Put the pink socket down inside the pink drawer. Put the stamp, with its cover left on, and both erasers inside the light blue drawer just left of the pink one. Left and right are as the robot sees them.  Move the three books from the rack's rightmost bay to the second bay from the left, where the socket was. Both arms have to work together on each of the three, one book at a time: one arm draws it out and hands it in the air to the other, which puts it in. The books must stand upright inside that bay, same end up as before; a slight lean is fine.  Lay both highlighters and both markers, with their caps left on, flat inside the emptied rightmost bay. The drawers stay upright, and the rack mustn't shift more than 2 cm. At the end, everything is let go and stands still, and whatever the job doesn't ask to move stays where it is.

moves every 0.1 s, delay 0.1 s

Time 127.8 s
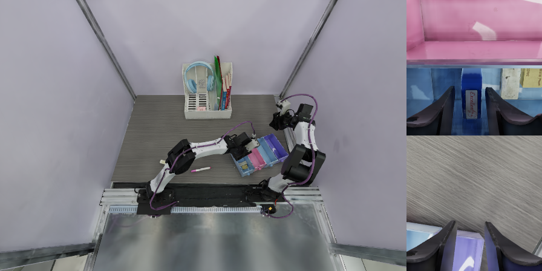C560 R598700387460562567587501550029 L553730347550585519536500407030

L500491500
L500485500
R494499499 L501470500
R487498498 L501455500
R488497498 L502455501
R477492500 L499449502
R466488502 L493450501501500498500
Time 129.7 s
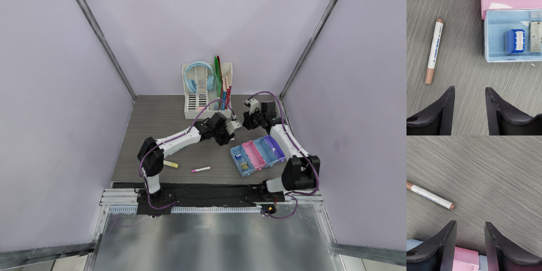C560 R558697385458566562584503554029 L532702359566571523534499406030

R459483532506506501500 L481467512506511481500
R458483533506506501500 L481467511506511481500
R458484533506506501500 L481467510506511481500
R456483533506505501500 L481468509506512481500
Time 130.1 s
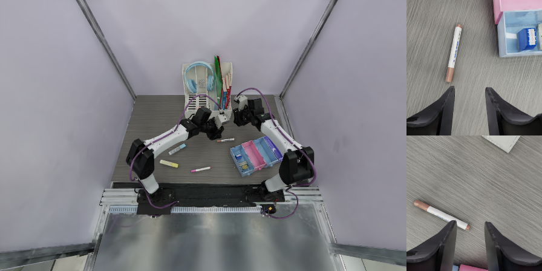C560 R544696391459567562584502554029 L521695366578558523530498405030

R456484534506505502500 L480468508506512481500
R455486534506505502500 L480467508506512481500
R456487533506505502500 L479468507505512481500
R456490534505504502500 L479468506505513481500
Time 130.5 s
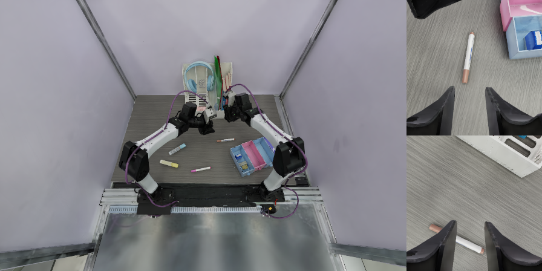C560 R530695397459567562584501554029 L512689373587544522526498404030

R455491534505504502500 L478469506505513481500
R457492534505504502500 L478470505505513482500
R458496533504504502500 L477470504505513482500
R458500531503504501500 L477470504505513482500
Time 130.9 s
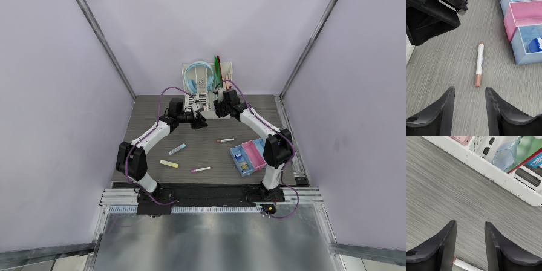C560 R517694406459565564585501553029 L502683379593530520522497403030

R460502531502504501500 L477472503504513482500
R461506532502504501500 L478477503502513483500
R463509533502504501500 L480482503500512485500
R466511532502504500500 L482487503499512486500
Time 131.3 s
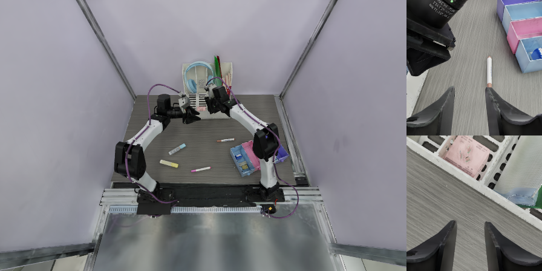C560 R507696413459564565585501553029 L494675383597515518518501402030

R470515531502503500500 L488495501497511489500
R475517528502503500500 L492498498496510492500
R479516524 L496499497496508495500
R484511519502503501500 L498500496496507496500
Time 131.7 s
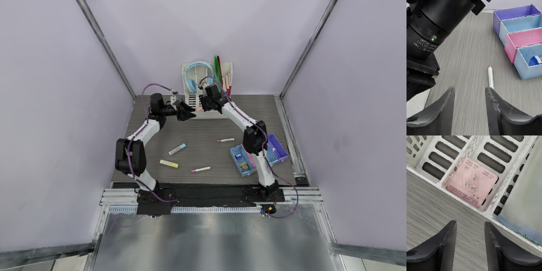C560 R498702423460565565585500552029 L488671386599502512512502401030

R486508515502502501500 L500504497496505498500
R488506513502502501500 L500508498495504499500
R488505513503502501500 L501510498494503500500
R489506512503502501500 L501510499493503500500
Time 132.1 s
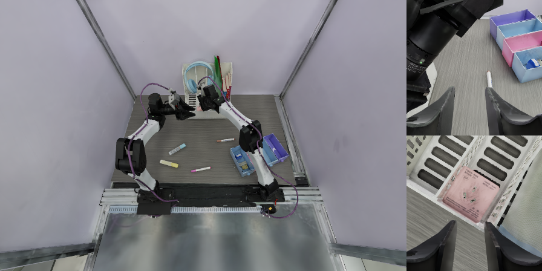C560 R496706427460565565586500552029 L487668386600499509509504400030

R490507510502502501500 L501511499493503500500
R491504509503502501500 L501510499494502500500
R491503509503502501500 L500507499496501500500
R491503509503502501500 L500502499
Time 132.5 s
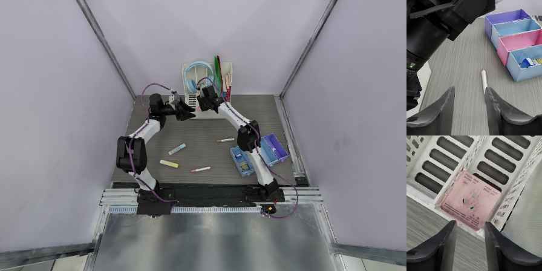C560 R495710428461566564586500552029 L488671385600500507507499400030

R491503510503502502500
R491502509503502501500
R492500507503502501500
R492496506504502502500
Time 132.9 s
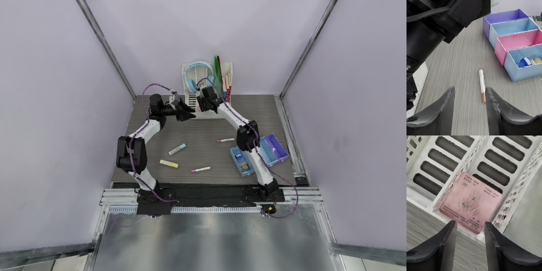C560 R494712429461566564586500552029 L488671385600500506506497400030

R493495506504502502500
R493495505503502502500
R493495505503502502500
R493495505503502502500
R494496505503501501500
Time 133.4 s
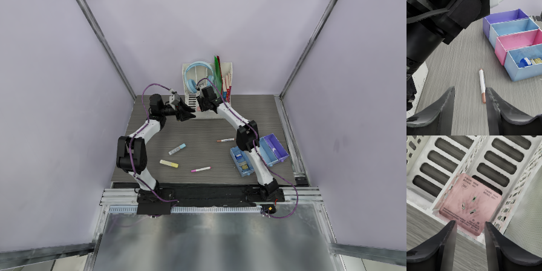C560 R494711430461565565586500551029 L488671385600500506506498400030

R495497504
R498499504
R500499502
R501499501
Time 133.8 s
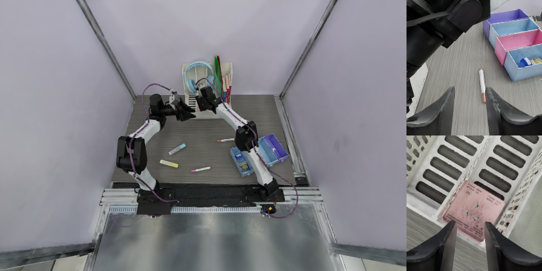C560 R492711431461564566586500550029 L488671385600500506506498400030

hold
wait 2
R501503502
R500506504
R499509506
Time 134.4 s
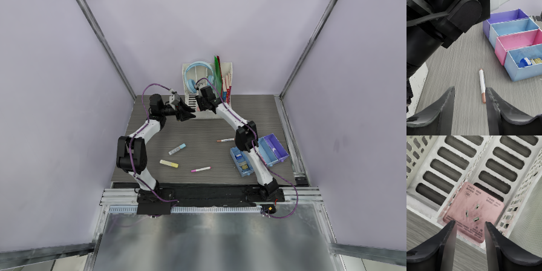C560 R492711431461563567586500550029 L488671385600500506506498400030

R498513508
R499515508
R499513507
R500509505
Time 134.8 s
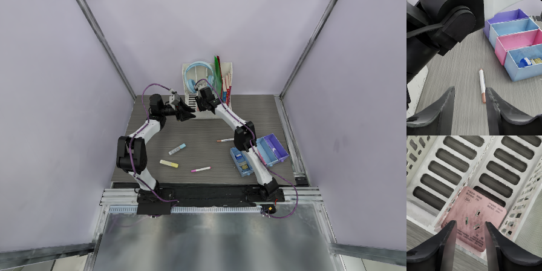C560 R491714433461564567586500550029 L488671385600500506506498400030

R500506506
R499504506
R499504507
R499507507
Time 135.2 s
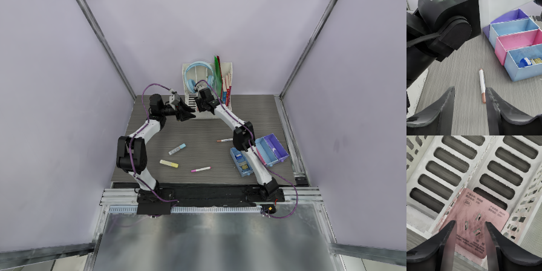C560 R490717434461564567586500550029 L488671385600500506506498400030

R500509506
R501507504
R502505502
R502501502
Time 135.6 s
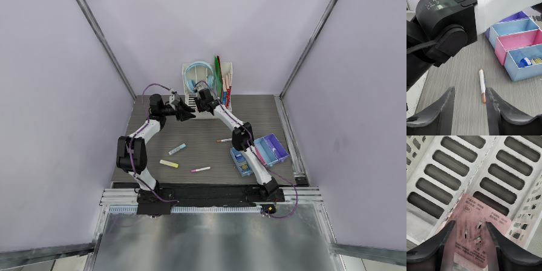C560 R489719435461564567586500550029 L488671385600500506506498400030

R502500502
R502500502
R502501502
R503502501
R503503500
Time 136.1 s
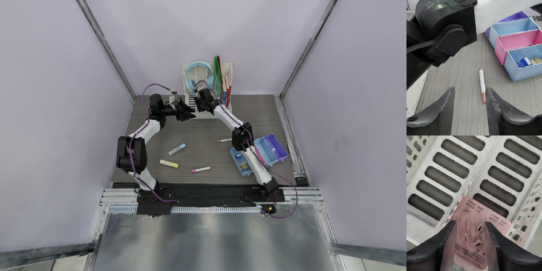C560 R489718435461563567586500550029 L488671385600500506506498400030

R503503499
R502503499
R501503499
R501502498
R501502498
R501502499499500500471
R501502499499500500471
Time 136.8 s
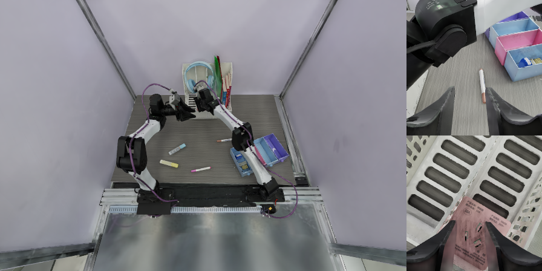C560 R489718435461563567586500550024 L488671385600500506506498400030

R501503498499500500481
R498502497499500500485
R499503497499500499485
R499502497499500499485
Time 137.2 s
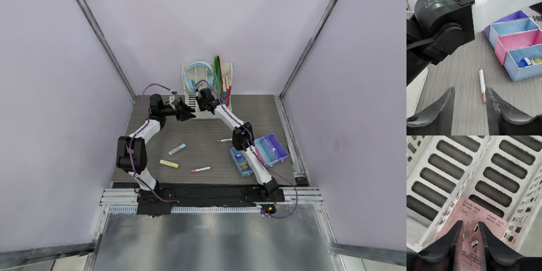C560 R490718436461563568587500550016 L488671385600500506506498400030

R499502497
R499502497
R499503497
R499503497
R499499497500500500490
R499495497
R499486498502500501490
R499477499503500502490
R499464499506500503490
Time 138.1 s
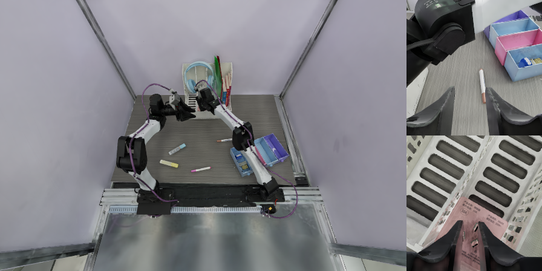C560 R490718436461562568587500550016 L488671385600500506506498400030

R498451500508500505490
R498434501511500507490
R497418503515500509490
R497419504515500509490
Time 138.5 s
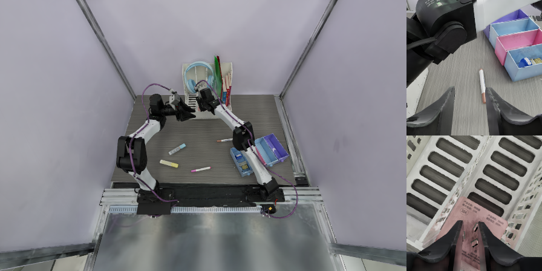C560 R491718436462563567587500550016 L488671385600500506506498400030

R496423504514499509490
R495413504516499510490
R495426504515499509490
R495415503517499510490
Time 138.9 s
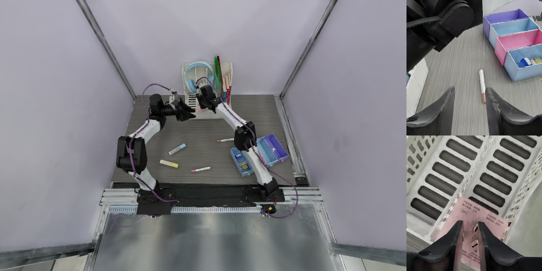C560 R491710435461559570587499549016 L488671385600500506506498400030

R496419503516499510490
R496424504516499510490
R500421495515499510490
R504418486515498509490
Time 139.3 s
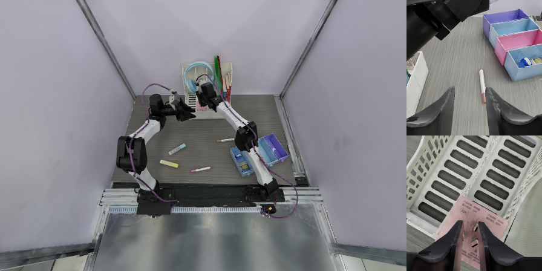C560 R491702435459556572587499549016 L488671385600500506506498400030

R503423488515498509490
R500427492514497509490
R502432485512496509490
R507443475510495507490
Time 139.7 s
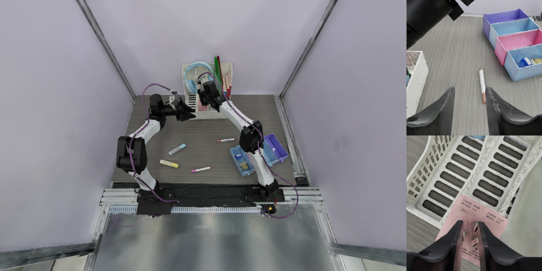C560 R494694431458553574587499550016 L488671385600500506506498400030

R513448469509495506490
R516440469511495507490
R517434472513494508490
R517438474514494508490
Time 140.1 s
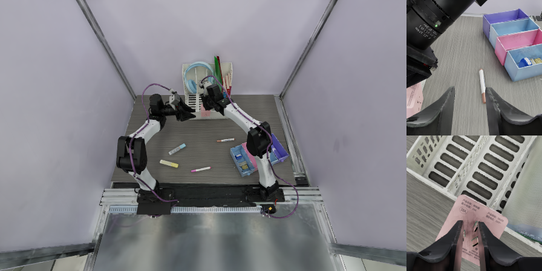C560 R498695420458559569585500552016 L488671385600500506506498400030

R521444474513494508490
R524449476512495507490
R526453478511495507490
R527454479512495506490
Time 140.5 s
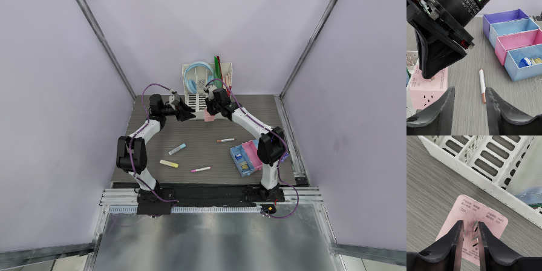C560 R505690406453559566582502557016 L488671385600500506506498400030

R528457478511495506490
R527460477511495505490
R527462477511494505490
R528465475510494505490
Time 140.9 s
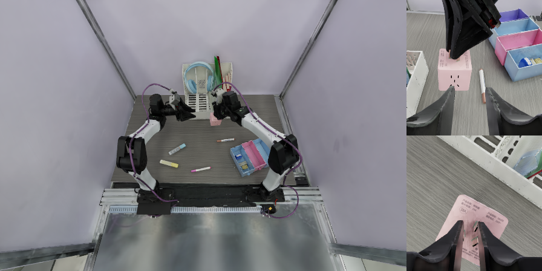C560 R514688397451559564580502559016 L488671385600500506506498400030

R528469475509494504490
R529472474508494503490
R529475473507494503490
R529478472506493502490
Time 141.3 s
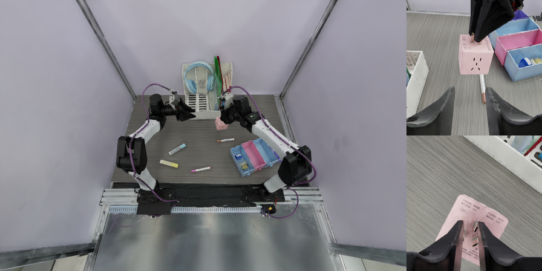C560 R524685386448558562578502563016 L488671385600500506506498400030

R530481471505493502490
R530483471505493501490
R529485471505493501490
R529487470505493500490
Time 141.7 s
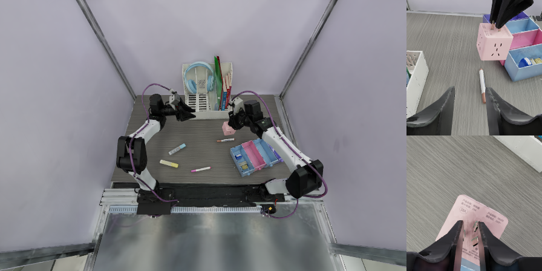C560 R534684376446559560576503565016 L488671385600500506506498400030

R530489470505492500490
R529490470504492500490
R530493470504491500490
R529495469503491500490
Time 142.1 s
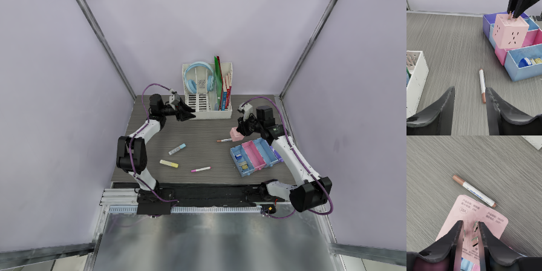C560 R543684367445561558574503567016 L488671385600500506506498400030

R528497469503491500490
R528499469503490500490
R527501469503489500490
R524502472503489500490
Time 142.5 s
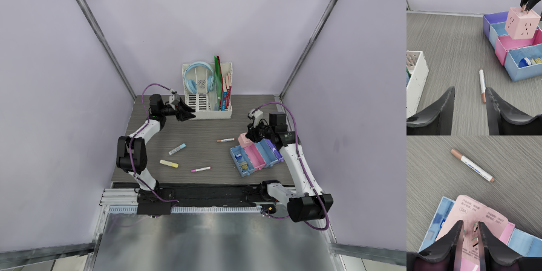C560 R556685357444562555572503569016 L488671385600500506506498400030

R521506476503489500490
R516508480503489500490
R512509484503489501490
R506505489504490501490
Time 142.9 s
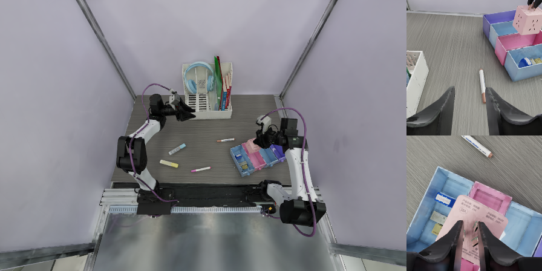C560 R565689350444565552570503572016 L488671385600500506506498400030

R502504493505491502490
R499504497505493502490
R498505499505494503490
R499503501505495502490
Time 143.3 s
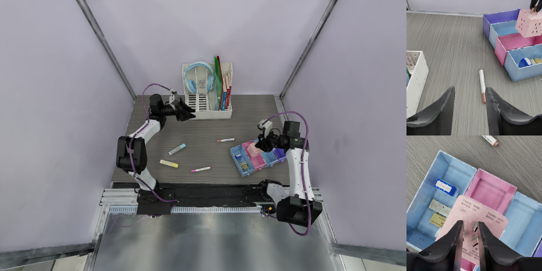C560 R567693347442566548566503575016 L488671385600500506506498400030

R499500502505496502490
R499497503506496502490
R498498504506497503490
R498500504505497503490
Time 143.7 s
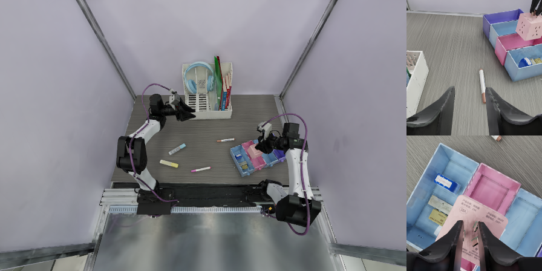C560 R568696347442566547565503576016 L488671385600500506506498400030

R497499505506498503490
R497494507507498503490
R497491508508498503490
R498489509508498503490
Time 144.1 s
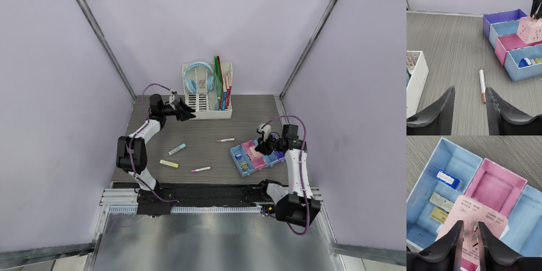C560 R568699345441567546565505576016 L488671385600500506506498400030

R497489508508498503490
R497489508507498503490
R498490507506498502490
R498493505505498502490
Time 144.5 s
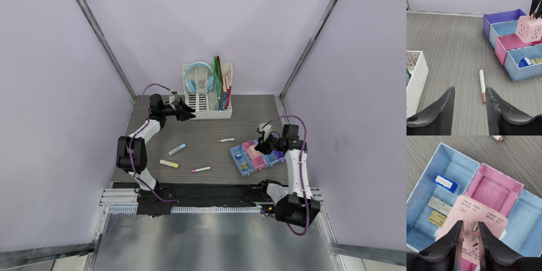C560 R568698347440564547564503577016 L488671385600500506506498400030

R499495503503499501490
R500497502
R500498501
hold
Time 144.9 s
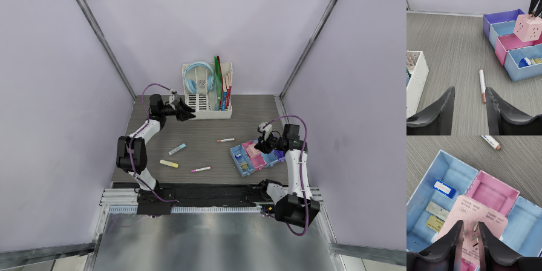C560 R567696348438562549563501578016 L488671385600500506506498400030

hold
R501502500498501498490 L496499499
R502505500497502496490 L492498498
R502509500496503495490 L482495497500500500516
R503512500495504493490 L477492494500501500516
R504512500494504493490 L477491491500502500512
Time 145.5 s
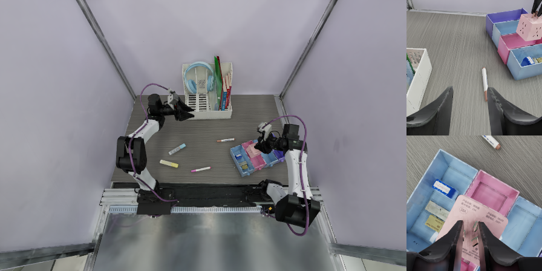C560 R567697348439563549563500578016 L484671386600500509509498400039

R505514500493505493490 L482490488499503500514
R505515499493506494490 L488491486498504500513
R505515500493506495490 L491493486497504500509
R505513499494505496490 L497495488497504500500
